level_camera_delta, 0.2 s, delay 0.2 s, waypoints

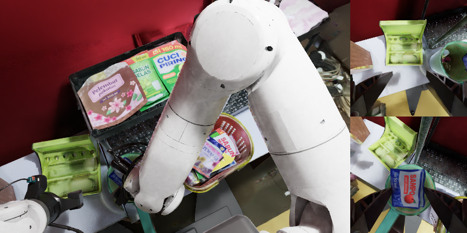R -122 750 140, -35 90 25, 58 0 82, 72. L -301 727 82, -6 94 34, 99 0 17, 89. Camera 907, 0 92 40, 100 0 0

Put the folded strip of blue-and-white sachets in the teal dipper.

R500560500500500499482 L501500500500500500501
